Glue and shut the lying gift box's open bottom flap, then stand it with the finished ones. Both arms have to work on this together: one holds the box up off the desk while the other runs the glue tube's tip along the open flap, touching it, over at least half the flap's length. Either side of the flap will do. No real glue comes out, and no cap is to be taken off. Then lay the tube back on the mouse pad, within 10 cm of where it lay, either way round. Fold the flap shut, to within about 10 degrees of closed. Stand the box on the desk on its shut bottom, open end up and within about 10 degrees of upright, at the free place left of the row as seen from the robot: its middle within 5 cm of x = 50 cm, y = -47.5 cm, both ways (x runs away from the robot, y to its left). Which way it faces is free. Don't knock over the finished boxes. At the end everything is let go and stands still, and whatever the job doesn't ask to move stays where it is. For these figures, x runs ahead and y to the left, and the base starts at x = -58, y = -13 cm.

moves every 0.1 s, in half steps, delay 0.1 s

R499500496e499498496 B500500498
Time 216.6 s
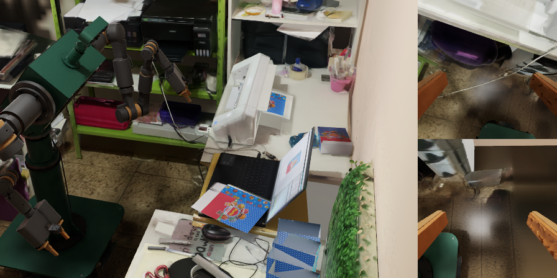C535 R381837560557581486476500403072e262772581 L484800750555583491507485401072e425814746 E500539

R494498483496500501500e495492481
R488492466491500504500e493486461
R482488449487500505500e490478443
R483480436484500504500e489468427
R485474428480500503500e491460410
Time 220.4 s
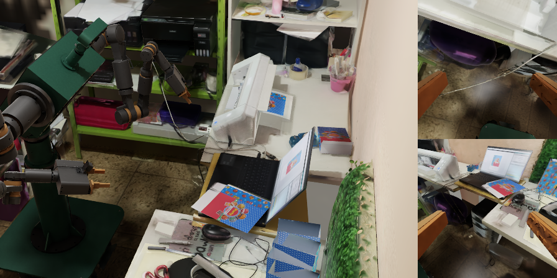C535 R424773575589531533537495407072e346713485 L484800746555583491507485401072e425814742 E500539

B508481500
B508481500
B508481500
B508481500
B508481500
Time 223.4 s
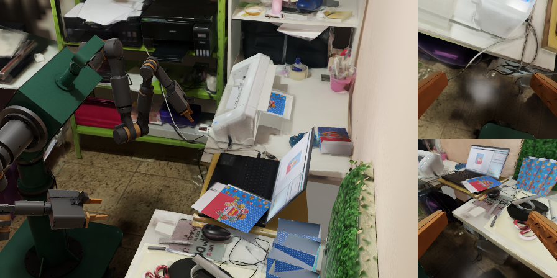C535 R428773538589531533537495407072e350713448 L488800709555583491507485401072e429814705 E500539

B508482500
B507482500
B507481500
B507481500
B508481500
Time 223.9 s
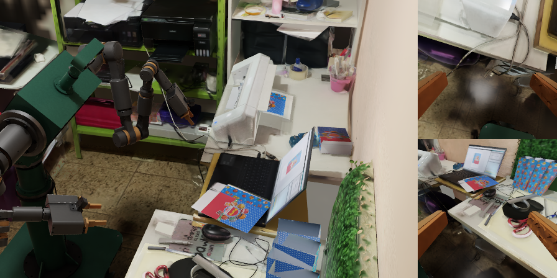C535 R428773533589531533537495407072e351713443 L488800704555583491507485401072e429814699 E500539

B508481500
B508481500
B508481500
B506486500
B505491500
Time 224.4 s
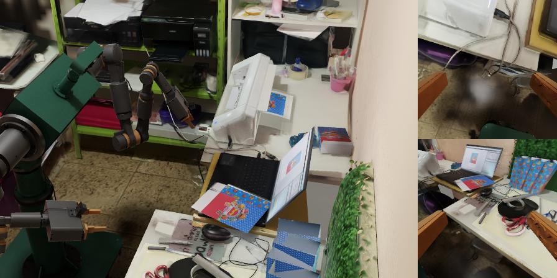C535 R429773527589531533537495407072e351713437 L489800697555583491507485401072e430814694 E500539

B503495500
hold
hold
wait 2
L501500504e501502506
L506504515504500499500e501506522
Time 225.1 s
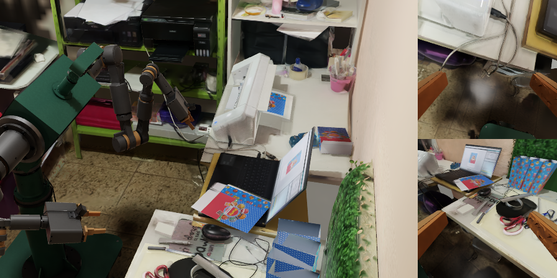C535 R429773525589531533537495407072e351713435 L489800696555583491506485401072e430814694 E500539

L514506532510502498500e502510545
L520508549514502497500e504512567
L524510564516502496500e503512588
L524508576518504496500e503510606
L527504586522504497500e503502623
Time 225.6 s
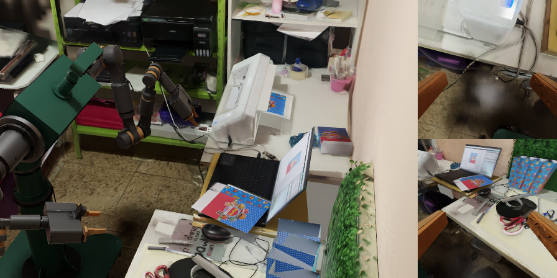C535 R429773525589531533537495407072e351713435 L495801709557582498503496400072e431815712 E500539

L527498594524506496500e501492633
L526490599524506496500e497480643
L522480602524506496500e497466649
L522470600524508496500e495450651
L519462594522508497500e494434647
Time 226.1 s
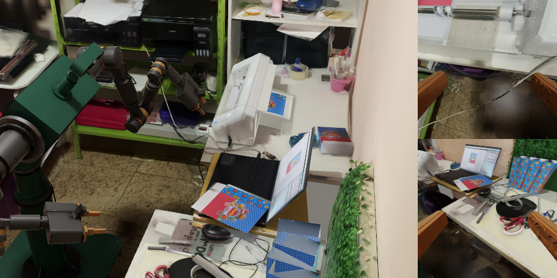C535 R429773525589531533537495407072e351713435 L501799731560579510496515401072e431811744 E500539

L515452587520508499500e494420639
L512444575520508499500e494406629
L511436563518510498500e493398617
L508434551518510498500e492392603
L505432540516510498500e494388588
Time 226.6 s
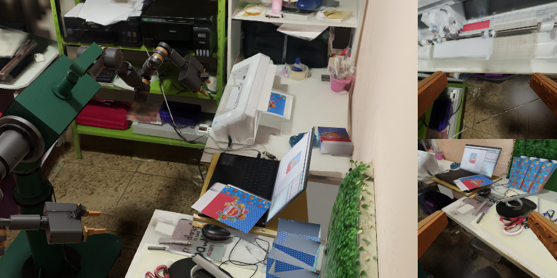C535 R429773525589531533537495407072e351713435 L505785749563576517487531406072e429788777 E500539

L502434526515510501500e495388573
L500438516513508501500e498394558
L499444506510508500500e496404544
L498454500508508500500e495418532
L497464497506508501500e497432521
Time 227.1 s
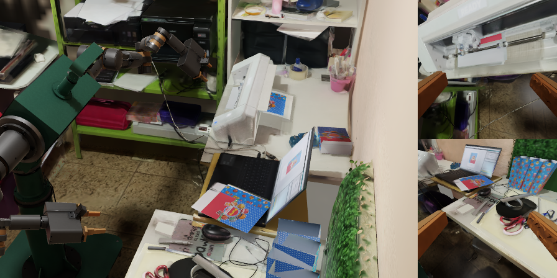C535 R429773525589531533537495407072e351713435 L505768753564574519478541412072e428761794 E500539

L497472497504506501500e499450515
L500484498e502470508
L500494500e502488501
hold
hold
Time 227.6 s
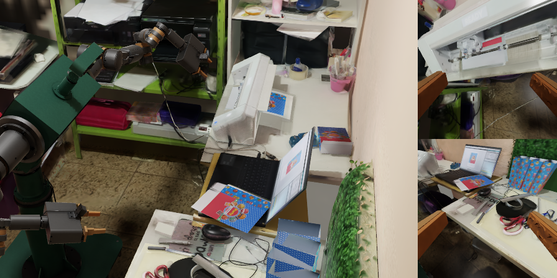C535 R429773525589531533537495407072e351713435 L504765753564574519476543413072e428753797 E500539

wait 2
B506499498
B511499495
B516499493
B519498492
B520498492
B520498492
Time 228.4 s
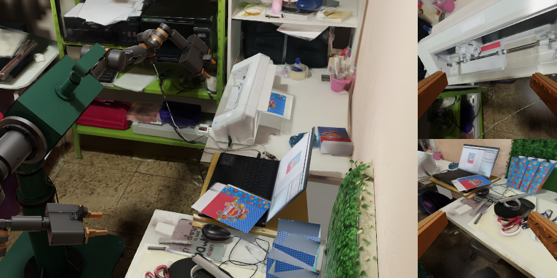C535 R431773523589531532535495407072e352713434 L509765750564574518475543413072e433753795 E500539

B520498491
B520498491
B520498491
B520498491
B520498491
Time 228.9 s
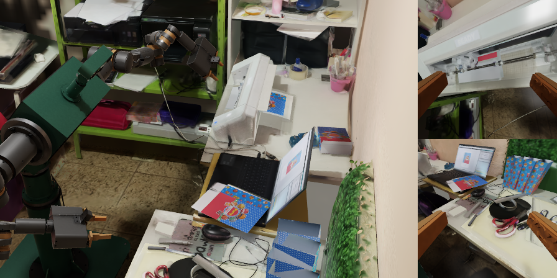C535 R435773519590531530533495406072e354713432 L518765745565574517473543414072e442753791 E500539

B520498491
B520498492
B520498492
B520498491
B520498491
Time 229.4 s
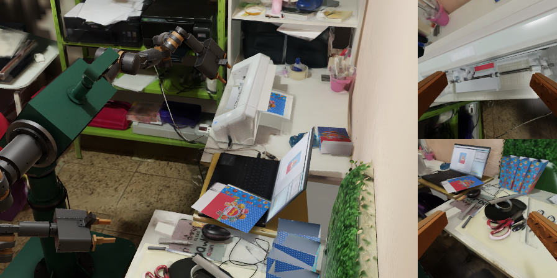C535 R438773516591531528532495405072e356713430 L526765739565574515471543414072e452753787 E500539

B520498491
B520498491
B520499491
B520499491
B520498492
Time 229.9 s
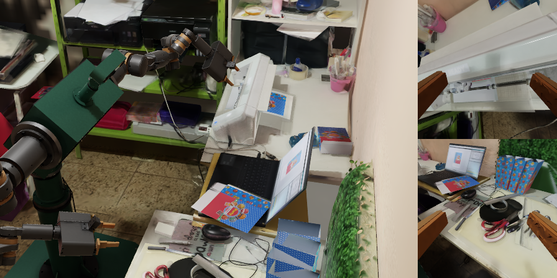C535 R442773512591531526529495405072e358713428 L535765733566574514469543415072e462753783 E500539

B520498492
B520498491
B520498491
B520498491
B521498491
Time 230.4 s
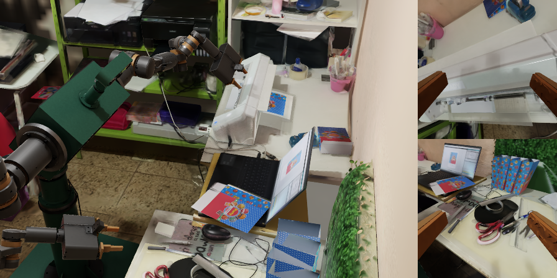C535 R445773508592531525527495404072e359713426 L542765728566574513468543416072e470753779 E500539

B521498491
B521498491
B520498491
B520498492
B520499492
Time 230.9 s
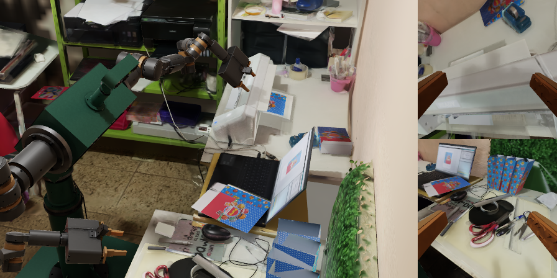C535 R449773504592531522525495403072e361713423 L551765721566574511466543416072e480753774 E500539

B520499491
B520499491
B520498491
B520498491
B520498491
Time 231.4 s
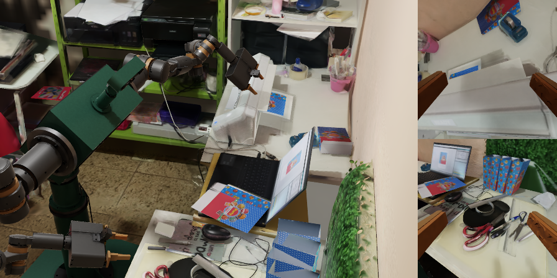C535 R452773500593531520523495403072e363713421 L559765715566574510464543417072e489753769 E500539

B520498491
B520498492
B520498492
B520498492
B520498491
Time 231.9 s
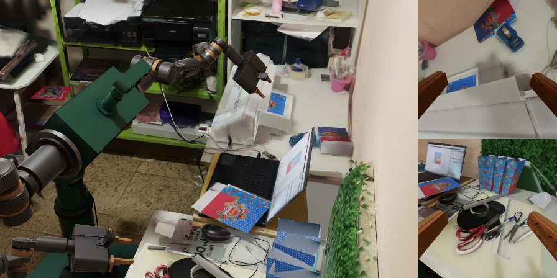C535 R455773496593531519521495402072e364713419 L566765709566574508463543418072e497753765 E500539

B520498491
B520499491
B516499493
B511499496
B506499498
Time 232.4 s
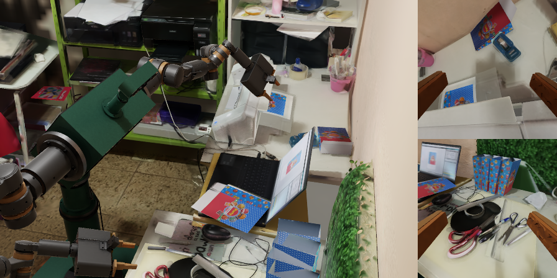C535 R458773492594531517519495402072e365713417 L573765703567574507461543419072e505753760 E500539

hold
hold
hold
L501502502501498502500e501492502
L507512510505496507500e500480504
L514522522507496512500e500464509
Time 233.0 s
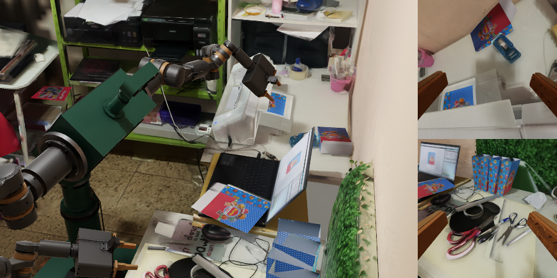C535 R458773492594531517519495402072e366713417 L574765703565575509461543419072e506749760 E500539

L519534533511492519500e500448511
L521540543513486525500e505430507
L524542550514484527500e510414502
L529540555514482527500e515406494
L534536557515478528500e526398480
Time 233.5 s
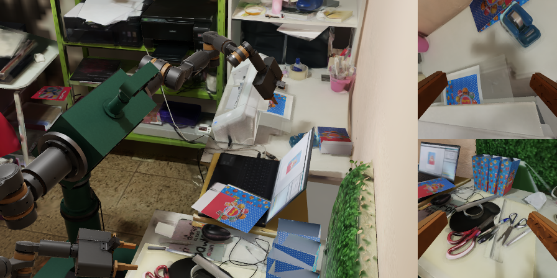C535 R458773492594531517519495402072e366713417 L580775713548585522461543419072e508735760 E500539

L539532553516476526500e538394463
L546522545513474520500e546396447
L553512531511474515500e553402431
L565508513511476510500e561414412
L573508492509478505500e569430393
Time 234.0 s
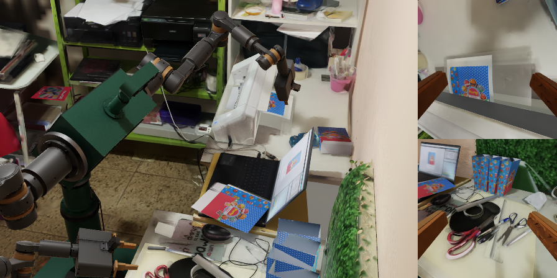C535 R458773492594531517519495402072e366713417 L592781723524589538471544415072e518710747 E500539

L580510464506480499500e570446382
L586510442505484496500e570464371
L586516418501490493500e564482367
L585522399498494490500e556498368
L579530386494496487500e548512372
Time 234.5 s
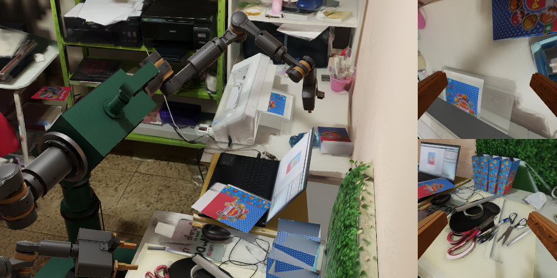C535 R458773492594531517519495402072e366713417 L614784709520588543485546412072e535699717 E500539

L567536381493498488500e539524380
L555536382491500491500e530530390
L542536387491502491500e521532405
L531532403492504492500e513528424
L520526428494504496500e508524444
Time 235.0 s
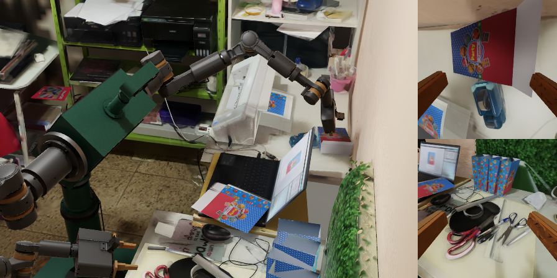C535 R458773492594531517519495402072e366713417 L630794677529589535490539408072e544705689 E500539

L512514458e505516467
L503506483e501506487
L500502496
hold
hold
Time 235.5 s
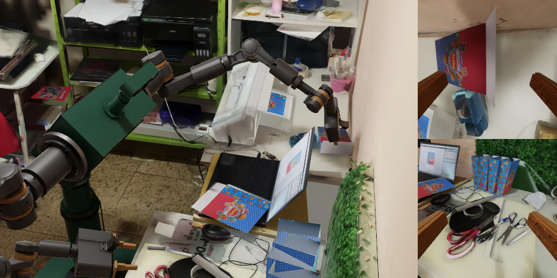C535 R458773491594531517519495402072e365713417 L632795671531589533489537408072e545708682 E500539

hold
L504508505499498498478
L509516509499498498478
L508518512500500500486
L507516510500500500495
L505514506500498500483
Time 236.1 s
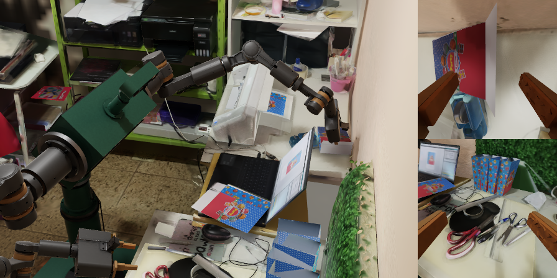C535 R458773491594531517519495402072e365713417 L633798672531589533490537408052e545710682 E500539

L505514506500500500484
L505514506500500500492
L504512505
L504512505
L503510503
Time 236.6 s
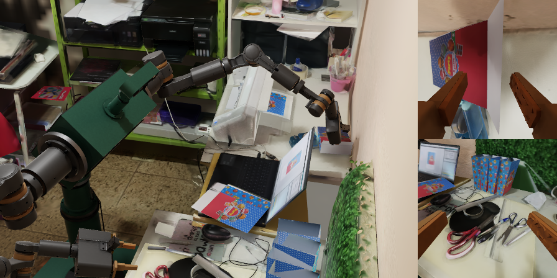C535 R458773491594531517519495402072e365713417 L634802674531589533491537408036e546713682 E500539

L503508503
L502508504
L502508504
L503506503
L503504503
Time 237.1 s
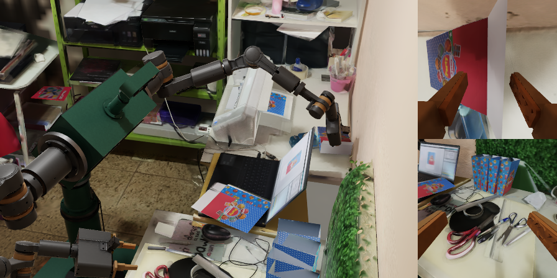C535 R458773491594531517519495402072e365713417 L635804675531589533491537408036e547715682 E500539

L501504502
L501504502
L501504502
L501504502
L503504503
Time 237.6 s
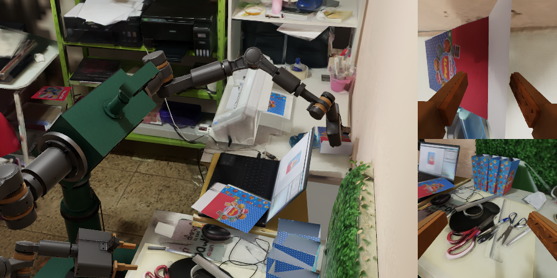C535 R458773491594531517519495402072e365713417 L635805676531589533491537408036e547716682 E500539

L503504501
L501504502
L501504502
L501504502
L502504504
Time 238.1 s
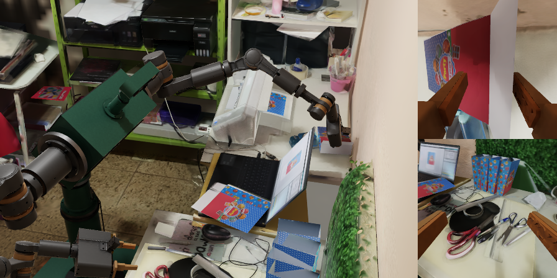C535 R458773491594531517519495402072e365713417 L636806676531589533491538408036e547717681 E500539

L501504502
L501504502
hold
hold
hold
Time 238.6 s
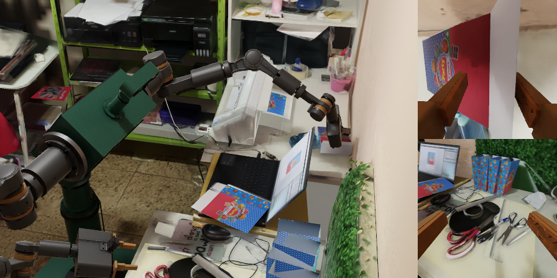C535 R458773491594531517519495402072e365713417 L636807677531589533491538408036e547717681 E500539

hold
L500498500499500498464
L500500500500500500464
L500500500500500500473
L502500499500500500484
L500498500500500500495
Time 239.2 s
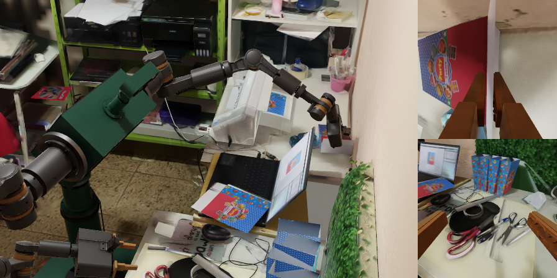C535 R458773491594531517519495402072e365713417 L636807677531589533491537408003e547717682 E500539

hold
hold
hold
L499478498496500500499
L497454499489500500499
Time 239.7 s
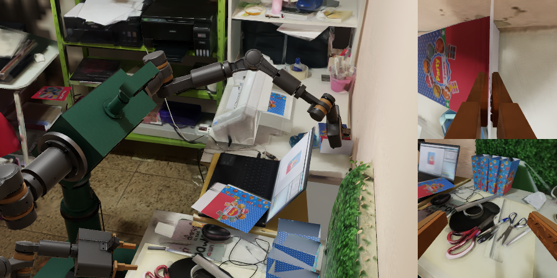C535 R458773491594531517519495402072e365713417 L636806676531590532490536407001e547715683 E500539

L499422498483500501499
L500400500479500503499
L500390500477500502499
L499390498476498500499
L499390498476498500499
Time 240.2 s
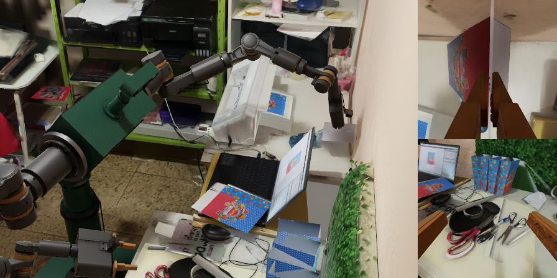C535 R458773491594531516519495402072e365713417 L635785676529594517490521403001e544706691 E500539

L499390498478500501499
L497392499477500502499
L495392498477500502499
L474398496476496500499
L456406495473494499499
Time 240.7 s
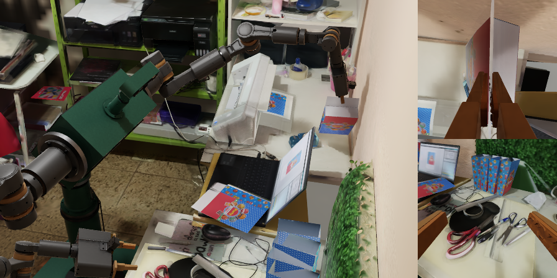C535 R458773491594531516519495402072e365713417 L632754674527596495491497400001e539697700 E500539

L437412497472494497499
L427420498472492497499
L420424497471492500499
L420426498473492499499
L420426497472492497499
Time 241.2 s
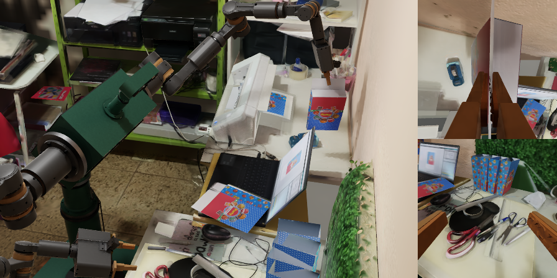C535 R458773491594531516519495402072e365713417 L615736673528593475497475403001e527689721 E500539

L420426497472492497499
L420426497473492499499
L419428495473492499499
L419428495472492497499
L420428497472492497499
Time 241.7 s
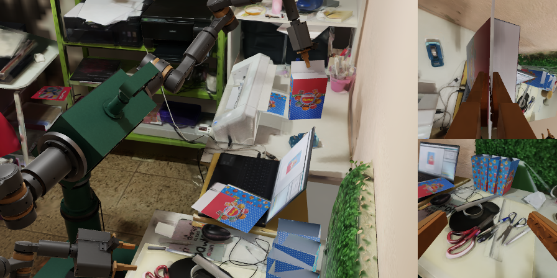C535 R458773491594531516519495402072e365713417 L594718671532584456505452413001e514691741 E500539

L420428497473492499499
L420426497475492498499
L419428495474492496499
L419428495472492497499
L453458499484496498499
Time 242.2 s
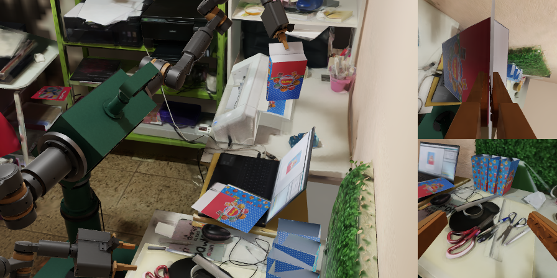C535 R458773491594531516519495402072e365713417 L573700670537570440511432428001e505699753 E500539

L489488500
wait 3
B497498500
B492497500
B487496500
B483495500
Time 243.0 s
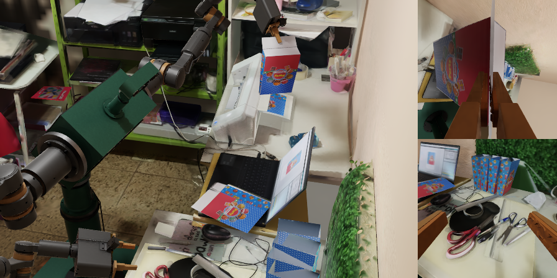C535 R458773492594531516519495402072e365713417 L568696670539567437512428431001e503701756 E500539

B481495500
B481495500
B481495500
B481495500
B482495500
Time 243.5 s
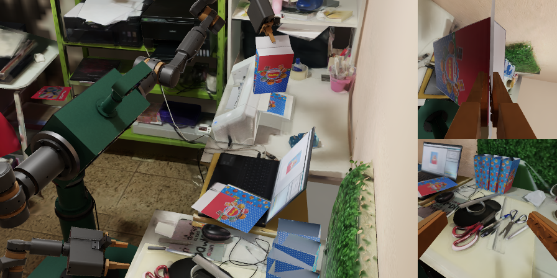C535 R451773493594531516519495402072e359713419 L561696671539567437512428431001e497701757 E500539

B486496500
B491497500
B495498500
hold
hold
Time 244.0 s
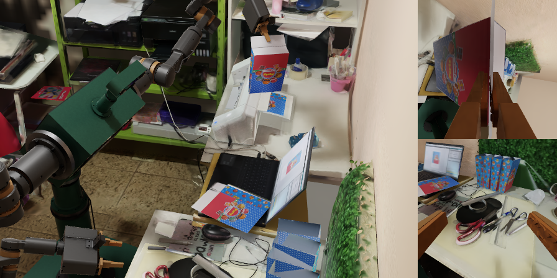C535 R448773494594531516519495402072e355713419 L558696672539567437512428431001e494701758 E500539

hold
L503498497e501496497
L510494493504494500499e502482490
L521492484509486500499e504466480
L529488472511482500499e508450468
L537486460513478499499e512438453
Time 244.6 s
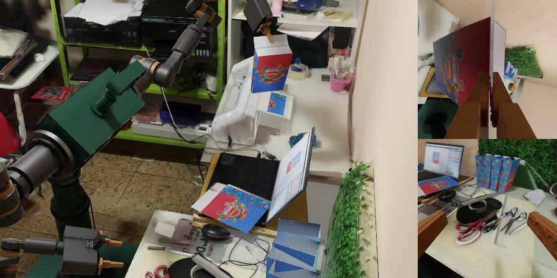C535 R448773494594531517519495402072e355713419 L563694669544570444518432429001e495694752 E500539

L543482444514474498499e518428437
L547484424515474495499e522422418
L546488401516476493499e528422400
L541494377516476491499e535428382
L534504349514480487499e538438365
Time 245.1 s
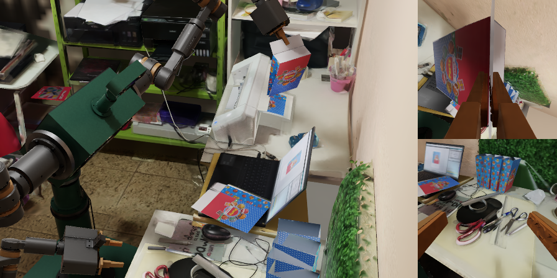C535 R448773494594531517519495402072e356713419 L574690652558573464532439427001e500678734 E500539

L522520324511486486499e540452349
L508538302508492488499e539468336
L488558285504498489499e536486329
L465578273500504491499e530506325
L441596268498510495499e523524324
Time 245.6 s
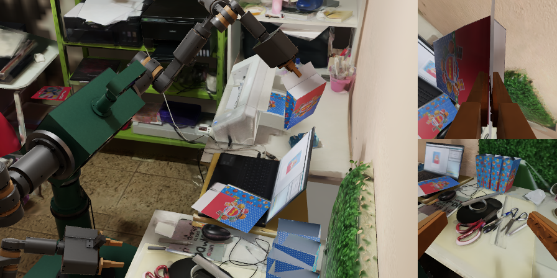C535 R449773494594531517519495402072e356713419 L575699596570566474531438428001e509670689 E500539

L415612273495514498499e513540328
L390624282492516501499e502554337
L372630299492518506499e491564346
L357628321489518509499e483568363
L350620345488518512499e476568382
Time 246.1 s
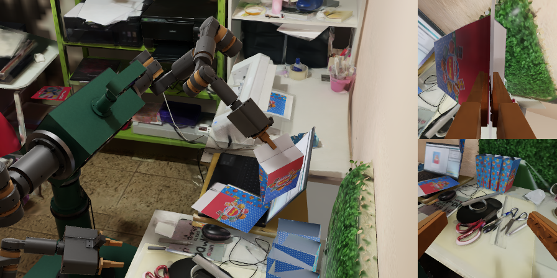C535 R448773494594531517519495402072e356713419 L551726546566564460524432430001e510680652 E500539

L352610373490518513499e472566398
L364592401493514514499e472558416
L382574426493512514499e472548436
L412552449493508510499e479536457
L448530473498504505499e487522475
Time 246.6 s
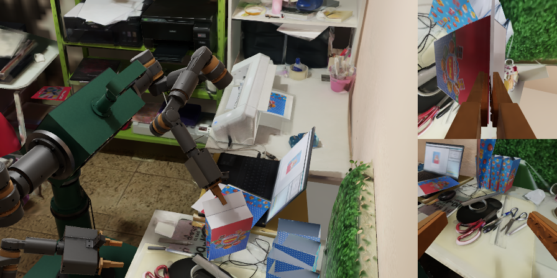C535 R448773494594531517519495402072e356713419 L517750518552566446523429434001e504694630 E500539

L480512489e493508490
L495502498
hold
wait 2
R502504499e504500500
R513514499497496499500e523500497
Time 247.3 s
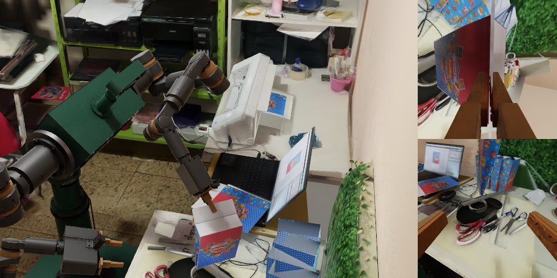C535 R449774494594531516519495402072e358713419 L512753515550567445523429434001e502697626 E500539

R526526499496492500500e545500493
R540534502497488497500e567504492
R555540506498486495500e586514492
R571542512501486493500e601526495
R586540521505486491500e607538498
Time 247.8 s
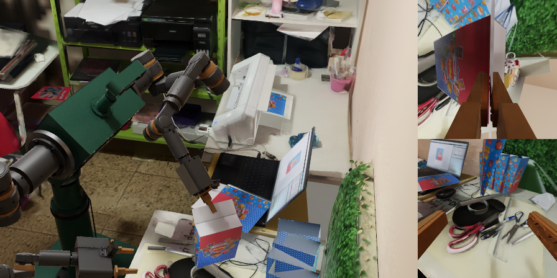C535 R459781494593528524527492404072e372716418 L511753515550567445523429434001e502697626 E500539

R600534528509488490500e609550504
R610526536514492487500e606562512
R614518543520494487500e600574517
R611512547525496487500e587578523
R606504542525500487500e575580526
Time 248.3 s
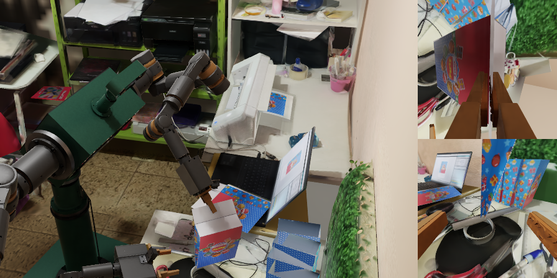C535 R486788502593514534534501406072e398730420 L511753515550567445523429434001e502697626 E500539

R593500537526502489500e561574528
R577498529523504492500e544564526
R557498520517504495500e531550521
R534496511512502497500e516530512
R511498504e507510506
